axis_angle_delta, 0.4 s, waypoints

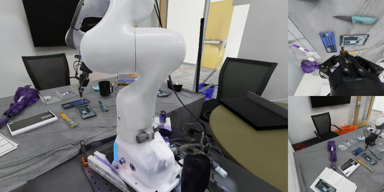R 589 -13 118, 2 38 -93, -100 10 2, 18. Camera -315 224 433, 72 -58 -38, -63 -78 0

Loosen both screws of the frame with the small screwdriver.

position: 0.0 -0.3 -1.1; rotation: -0.83 -0.07 -0.56 0.2; gripper: 0.0
